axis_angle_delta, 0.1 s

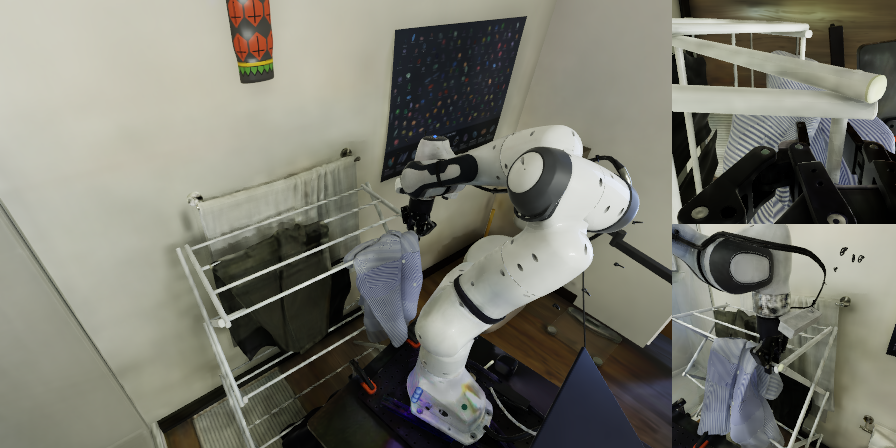R 293 -289 221, 1 6 -100, -99 17 0, 25. Camera -177 556 964, 56 -57 -60, -71 -70 0

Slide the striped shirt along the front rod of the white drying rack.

position: 0.8 4.2 0.2; rotation: 0.93 -0.09 -0.36 3.1; gripper: 2.6
